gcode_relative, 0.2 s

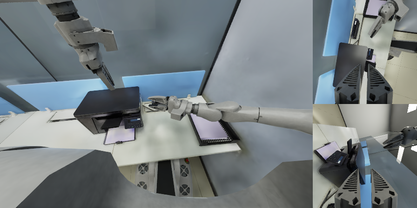R 288 94 305, 30 95 -10, 22 4 98, 44. L 246 268 451, 16 -3 -99, -92 -36 -13, 24. Base. Head 3 45. Camera -112 28 687, 71 6 -71, 5 -100 -3

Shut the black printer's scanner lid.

M2
